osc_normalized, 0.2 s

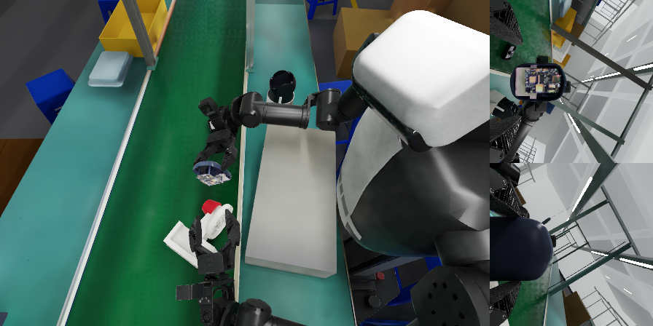R 427 -108 274, 15 97 17, 87 -4 -49, 83. L 412 -4 253, 16 -97 20, -87 -4 50, 92. Camera 311 245 922, 2 -52 -85, -100 -3 0

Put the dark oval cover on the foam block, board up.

[0.002, 0.037, 0.021, 0.034, 0.003, 0.006, 0.09, 0.000, -0.027, 0.009, -0.020, 0.003, -0.015, -1.00]
